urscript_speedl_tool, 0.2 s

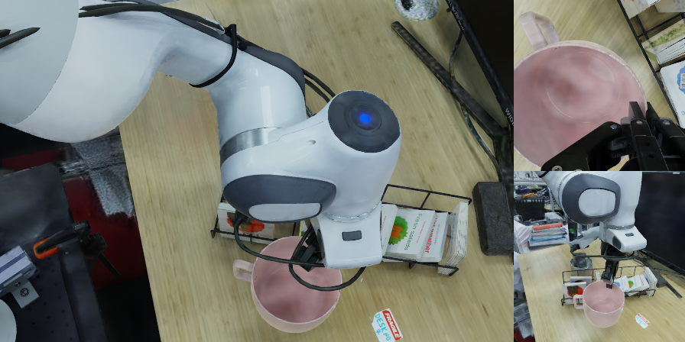R 94 807 289, -2 100 0, 64 1 77, 7. Camera 957, 0 89 46, 100 0 0

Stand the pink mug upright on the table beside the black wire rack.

speedl(in_tool([-0.028, -0.014, 0.098, -0.01, 0.01, 0.03]), a=5)
rq_move(255)
